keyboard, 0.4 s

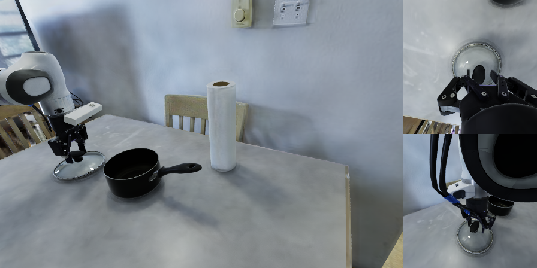R -471 384 625, -1 100 -3, -18 -3 -98, 63. Camera 434, -3 46 89, 100 7 0

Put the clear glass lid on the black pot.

> x1
